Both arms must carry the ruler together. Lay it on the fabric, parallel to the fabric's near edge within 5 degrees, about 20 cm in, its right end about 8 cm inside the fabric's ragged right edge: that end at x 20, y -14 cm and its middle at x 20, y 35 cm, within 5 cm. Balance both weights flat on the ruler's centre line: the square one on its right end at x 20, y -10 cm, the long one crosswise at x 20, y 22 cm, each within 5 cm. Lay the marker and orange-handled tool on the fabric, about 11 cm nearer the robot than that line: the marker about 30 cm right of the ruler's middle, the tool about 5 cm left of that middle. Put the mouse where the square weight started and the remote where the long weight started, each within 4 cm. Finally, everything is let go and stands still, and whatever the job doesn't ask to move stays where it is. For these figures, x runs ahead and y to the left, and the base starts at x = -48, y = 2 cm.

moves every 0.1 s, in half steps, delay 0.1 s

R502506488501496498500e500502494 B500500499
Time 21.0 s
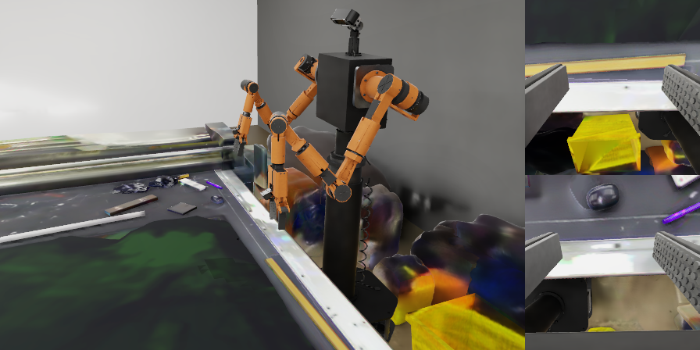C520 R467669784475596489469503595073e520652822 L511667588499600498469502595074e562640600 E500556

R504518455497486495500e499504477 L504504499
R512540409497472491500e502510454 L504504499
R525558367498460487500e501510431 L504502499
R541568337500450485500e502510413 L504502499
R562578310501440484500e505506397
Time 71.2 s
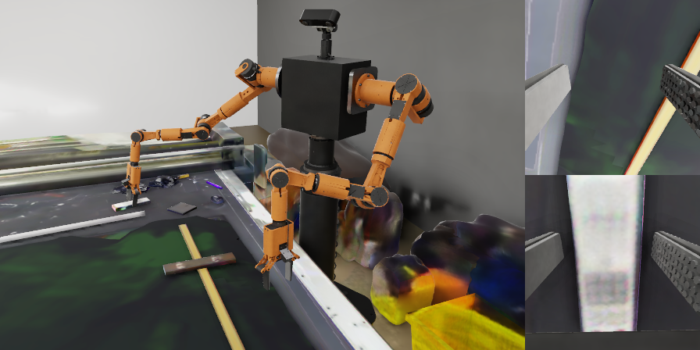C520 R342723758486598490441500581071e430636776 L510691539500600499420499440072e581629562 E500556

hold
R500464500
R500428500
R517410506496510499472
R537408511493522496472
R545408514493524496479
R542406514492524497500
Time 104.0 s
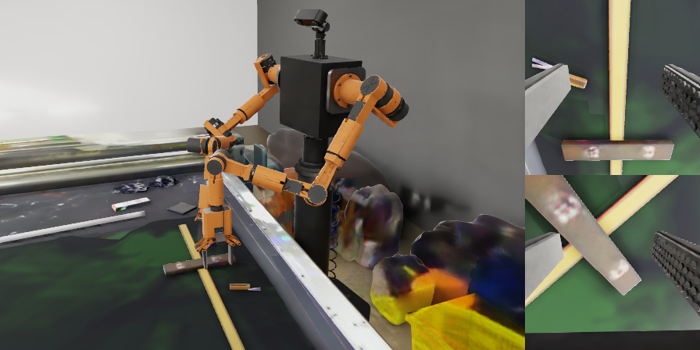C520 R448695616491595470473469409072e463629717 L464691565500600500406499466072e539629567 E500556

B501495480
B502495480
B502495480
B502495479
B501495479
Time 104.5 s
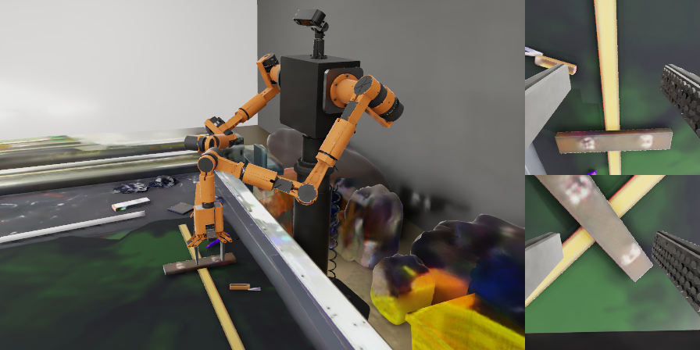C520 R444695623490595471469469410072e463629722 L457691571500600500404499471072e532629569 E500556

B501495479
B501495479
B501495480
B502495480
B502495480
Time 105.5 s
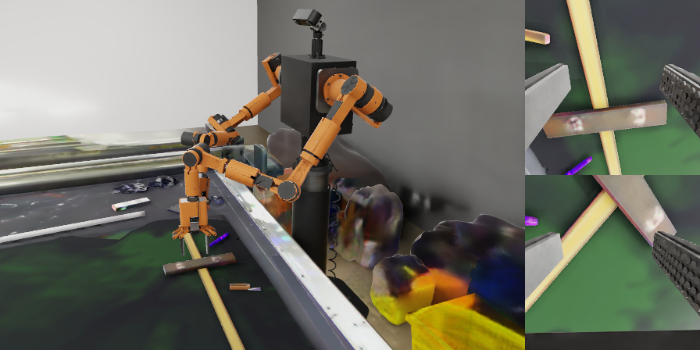C520 R436695637487595472460469414072e465629733 L444691583500600500402500480072e518629574 E500556

B501495480
B502495480
B502495480
B502495480
B501495480
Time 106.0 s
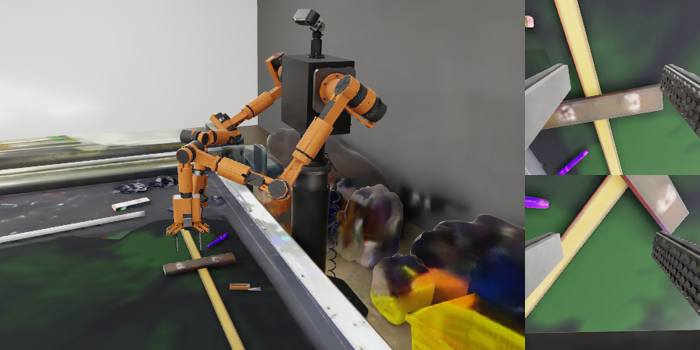C520 R432695644486595473456469416072e466629739 L438691590500600500401499485072e511629577 E500556

B501495479
B501495479
B501495479
B501495480
B501495480
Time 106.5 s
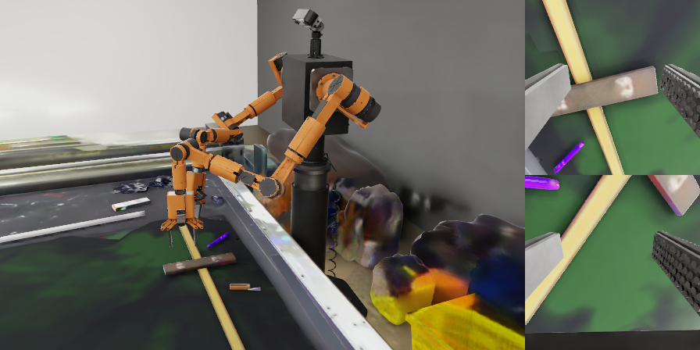C520 R429695651484595473452469418072e468629744 L432691597500600500401499490072e505629581 E500556

B501495480
B501495480
B501495480
B501495479
B501495479
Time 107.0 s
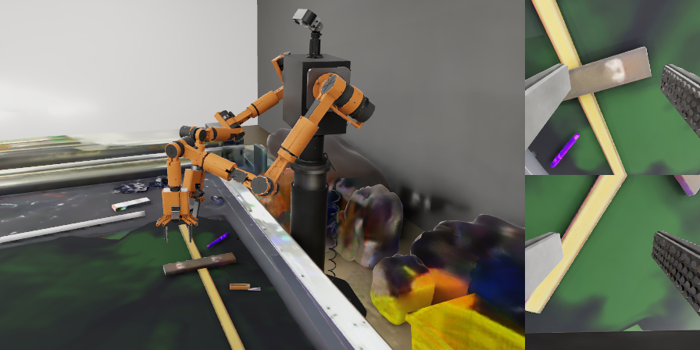C520 R426695658483595474448469420072e470629750 L427691604500600500400499495072e499629584 E500556

B501495479
B501495480
B501495480
B501495480
B501495480
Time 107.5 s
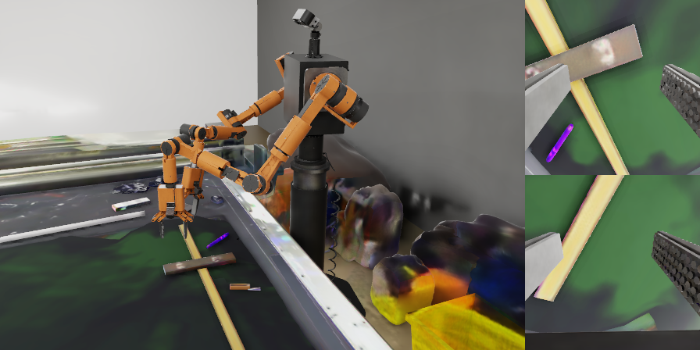C520 R424695666482595475444469423072e472629755 L422691612500600500400500500072e492629588 E500556

B501495479
B501495479
B501495479
B500495479
B500495480
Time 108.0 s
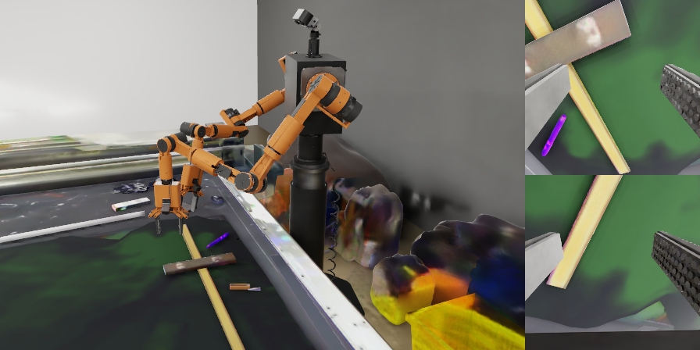C520 R422695673481595476440469426072e474629760 L417691619499600500400500505072e486629593 E500556

B500495480
B500495480
B500495479
B500495479
B499495479
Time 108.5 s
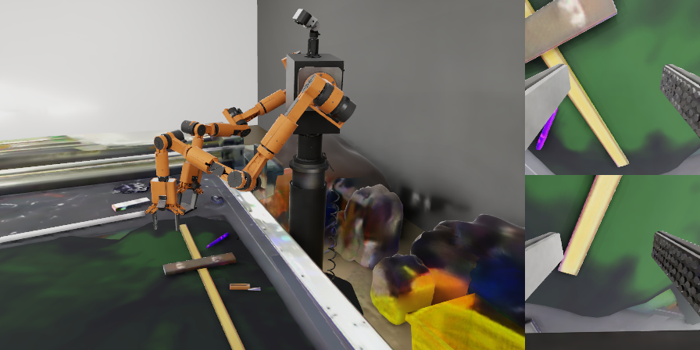C520 R420695681479595477437469429072e476629765 L412691627499600500400500510072e481629597 E500556

B499495480
B499495480
B499495480
B499495480
B499494479
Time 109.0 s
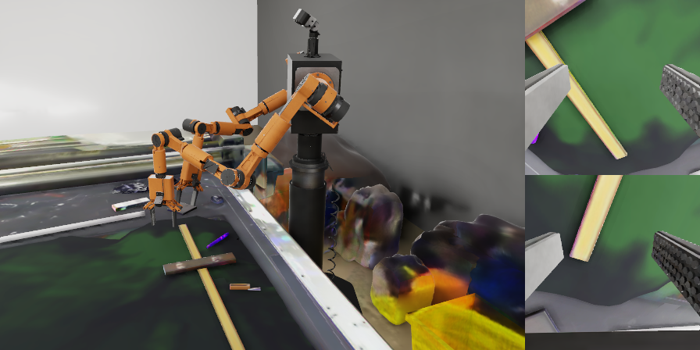C520 R419695688478595478433469432072e479629770 L409691635499600500401500514072e475629602 E500556

B499494479
B500494479
B500495479
B500495480
B499495480
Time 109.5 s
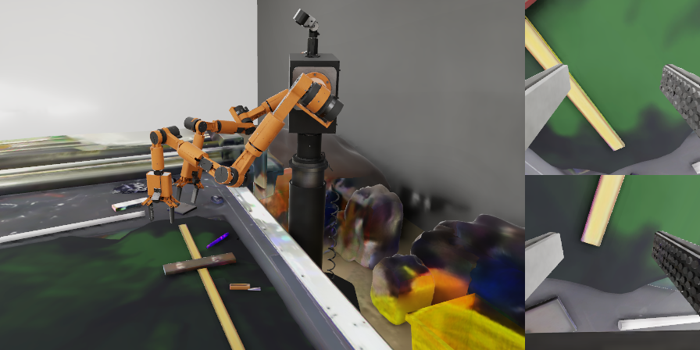C520 R418695696477595479430469436072e482629774 L405691644499600500402499519072e470629607 E500556

B499494480
B499494480
B499494479
B499495479
B499495479
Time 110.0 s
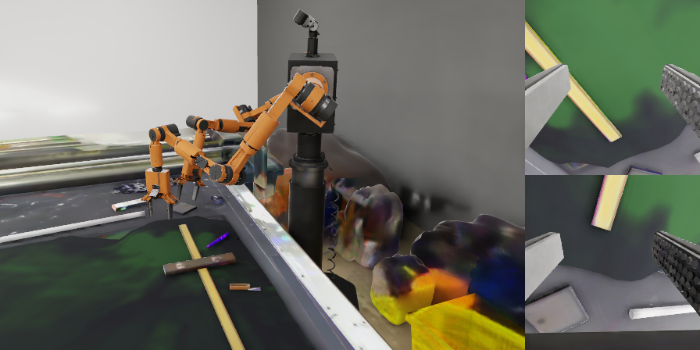C520 R417695704476595480427469439072e485629779 L402691652499600500403500524072e465629612 E500556

B499495480
B500494480
B500494480
B500494479
B499495479
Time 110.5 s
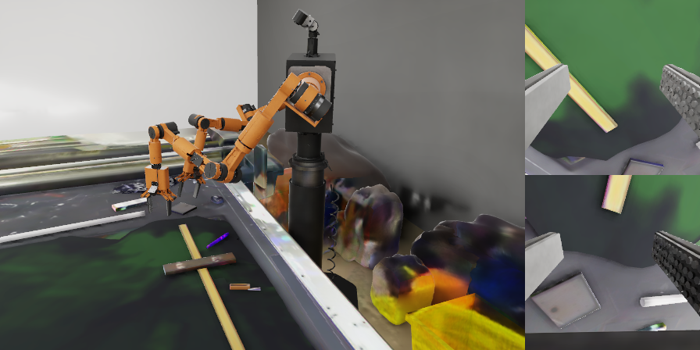C520 R417695712475595481424469443072e489629783 L399691661499600500404500529072e460629618 E500556

B499495480
B499495480
B499496485
B500497491
hold
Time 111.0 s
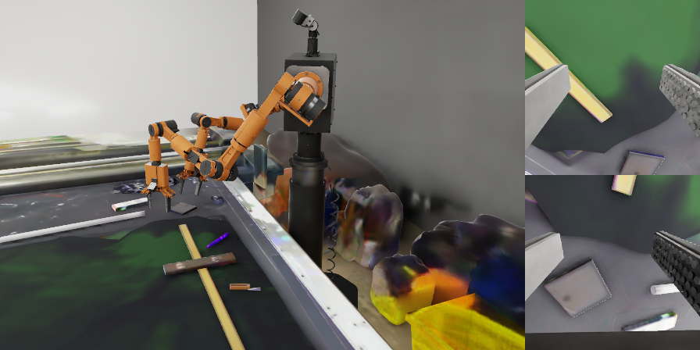C520 R417695719475595482422469446072e492629787 L397691669499600500406500533072e456629623 E500556

hold
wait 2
Re500502502
R498500500500504500500e502502500
R498500502498508500500e502502500
R498500502498510498500e502502502
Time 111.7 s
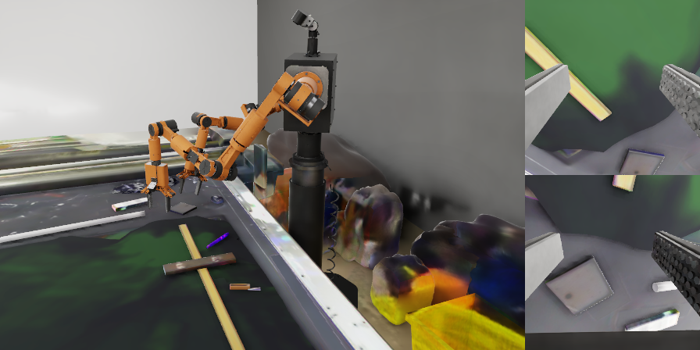C520 R417695720474595483421469448072e493629787 L397691670499600500406500534072e456629624 E500556

R496502503498514498500e502502500
R495500503496518499500e502502500
R495500505493520497500e504504499
R493502507493524497500e504504497
R493502507493528497500e504502497
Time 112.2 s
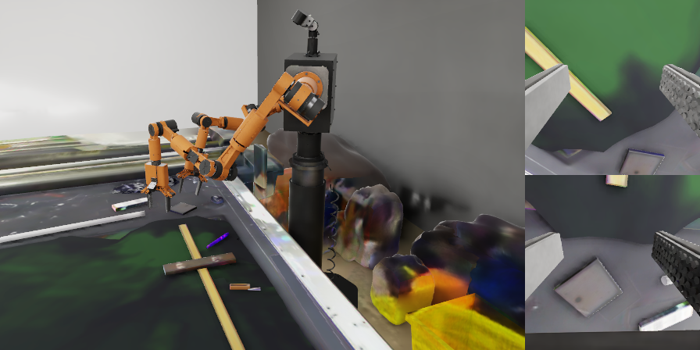C520 R417695720474595483413469462072e493630787 L397691670499600500406500534072e456629624 E500556

R493502507493528497500e504502497
R491502508493530495500e503502495
R491504508491534496500e503502495
R492504510491538496500e504504497
R492504512491540496500e505504497
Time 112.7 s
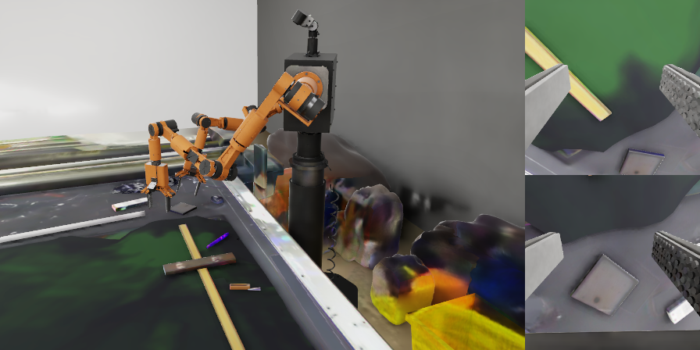C520 R415695723472595484405470488072e494630787 L397691670499600500406500534072e456629624 E500556

R490504512489540496500e505504497
R490506512489542494500e505504497
R491506514489544494500e505504495
R491506514489546494500e505506497
R493506514487548495500e507506496
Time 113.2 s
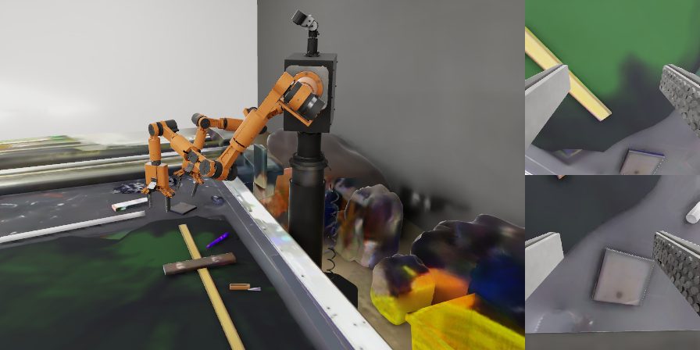C520 R412696726470594486409476534072e496632786 L397691670499600500406500534072e456629624 E500556

R491506516487548496500e508508498
R493508518487548495500e507506496
R493508518487550495500e505504495
R493510518487552495500e505504495
R491510518487554495500e505504495
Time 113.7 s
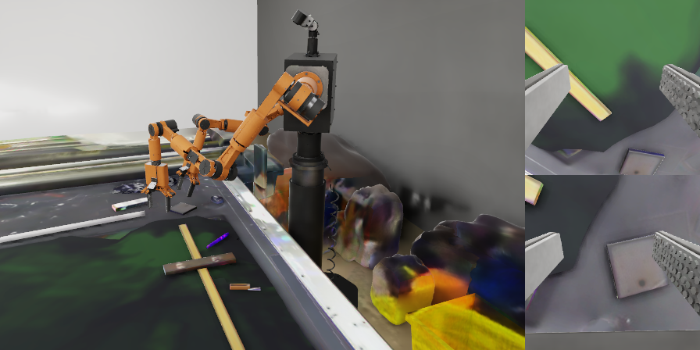C520 R410698730469594488434488574072e498633785 L397691670499600500406500534072e456629624 E500556

R494510520485554495500e507504495
R494510520485554495500e507506496
R496512521485554495500e507504495
R496512521487554495500e507504495
R496514521487556495500e505504495
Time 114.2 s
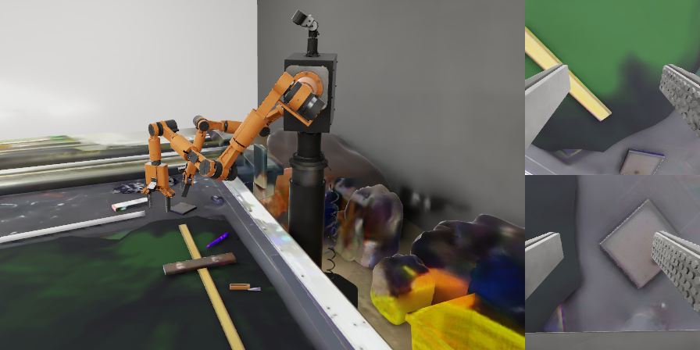C520 R408701735468594491480503598072e499635784 L397691670499600500406500534072e456629624 E500556

R496512521485556495500e507504496
R498512523485554495500e507506496
R498514523485554497500e507506496
R498514523487556496500e507506496
R501516524487554496500e507504495
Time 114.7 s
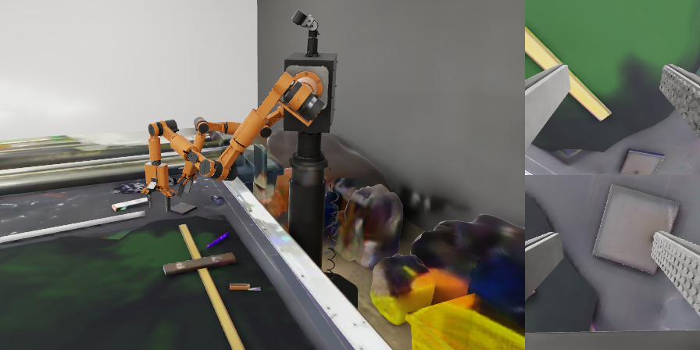C520 R407704741468595495532516593072e501636783 L397691670499600500406500534072e456629624 E500556

R501514524487552496500e507506496
R502516522487552496500e507504496
R502516522487552496500e507506496
R502516522487552498500e507506496
R504514522487550498500e508506498
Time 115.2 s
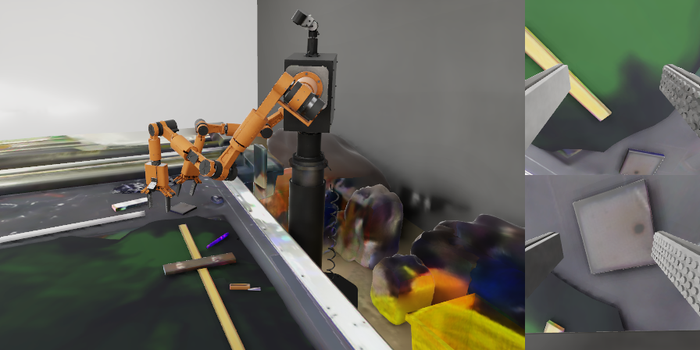C520 R407708747469595499574525563072e503637782 L397691670499600500406500534072e456629624 E500556

R504514522487548498500e507504496
R504516522489548498500e505504497
R504516520489546498500e505502497
R506514519489542498500e505504497
R506514519492542500500e505504497
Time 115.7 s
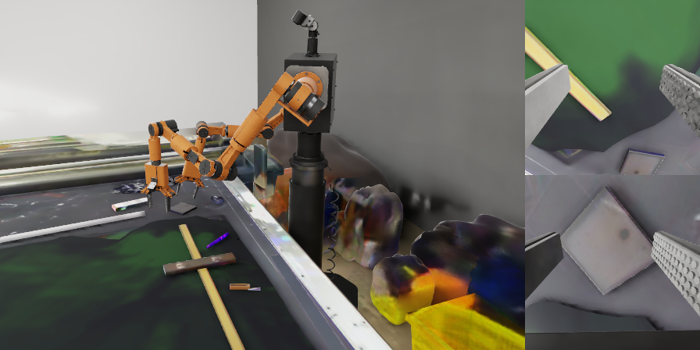C520 R408711753470595502593529521072e504638781 L397691670499600500406500534072e456629624 E500556

R506514519492542500500e505504497
R505512517492538500500e505502497
R507512517492536500500e505502497
R507512515492534500500e504502497
R507512513494532499500e502502498
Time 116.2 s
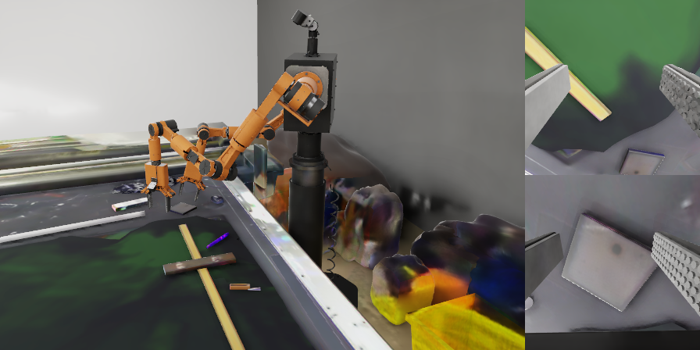C520 R410715758472596504594529483072e506639780 L397691670499600500406500534072e456629624 E500556

R505510513496530499500e502500498
R505510513496526499500e502502498
R504508511496524501500e504504499
R504508509496522501500e506504499
R504508507496518501500e504502499
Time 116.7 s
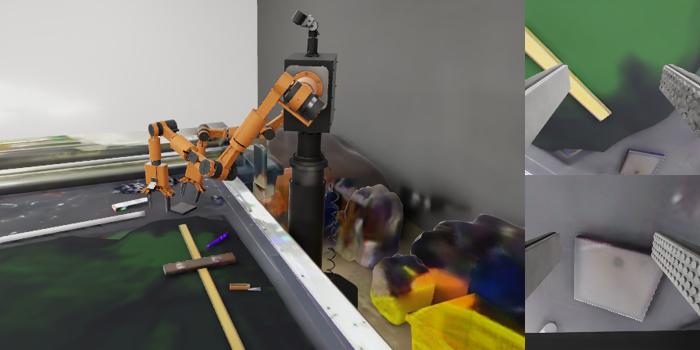C520 R411717761473596507587527459072e506639780 L397691670499600500406500534072e456629624 E500556

R504506507496516501500e504502499
R503504505498512500500e502502500
R503502504498508500500e500500500
Re500500498
Re500498498
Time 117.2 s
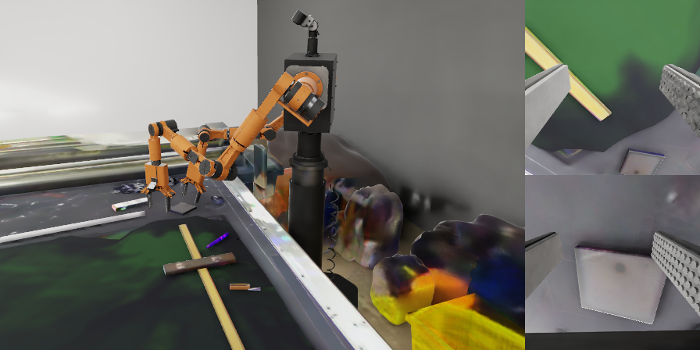C520 R412718762474596507582526449072e507640780 L397691670499600500406500534072e456629624 E500556

hold
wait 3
L498504511e499500506
L493518538502504502500e498498519
L488536574507508505500e497496535
L486550605509510506500e498494551
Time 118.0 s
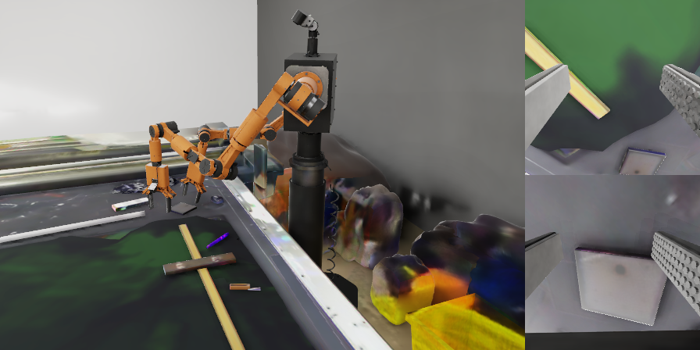C520 R412718762474596507582526449072e507640780 L397694675499600501406499535072e456629627 E500556

L486558625511512506500e496488564
L489562637512514508500e498484572
L491560640513514512500e501482577
L492554636513514514500e505480576
L492548624511514514500e505476575
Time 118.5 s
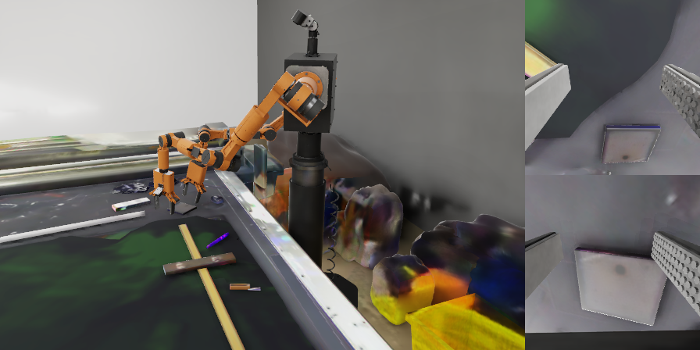C520 R412718762474596507582526449072e507640780 L394710709492599512412487545072e456626644 E500556

L493536609509512515500e506474570
L495524589507510513500e508478560
L496518564504510509500e507482546
L498508539503506505500e504488528
L499502515e502496508
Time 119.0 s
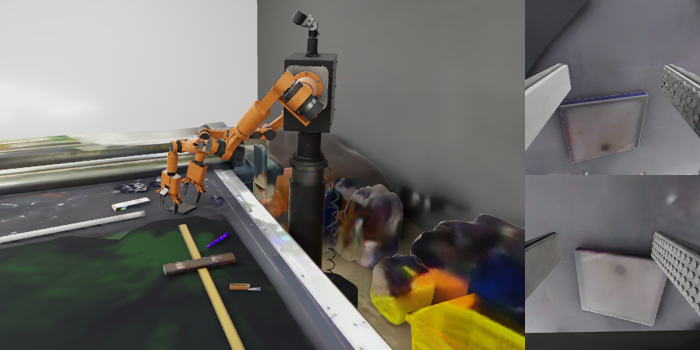C520 R412718762474596507582526449072e507640780 L392718732483597520419475552072e457621659 E500556

L498500502
hold
hold
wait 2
L509502502e503508495
L522504508500502500500e508520490
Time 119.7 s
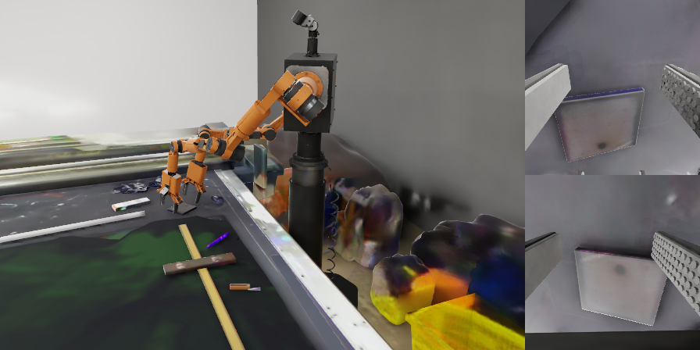C520 R412718762474596507582526449072e507640780 L392718733482596520419474553072e457620660 E500556

L522504508e510520488
L513506502e505512493
L504502499
hold
hold
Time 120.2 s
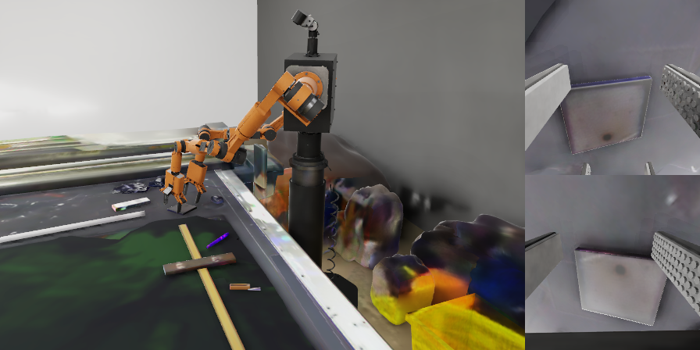C520 R412718762474596507582526449072e507640780 L395718735482596521420473553072e459623659 E500556

hold
hold
R502502500500502500460 L500502498500500500460
R504506499500502500460 L499504496500500500460
R504508501500500500460 L500504498500502500460
R504506501500500500460 L500504498500500500460
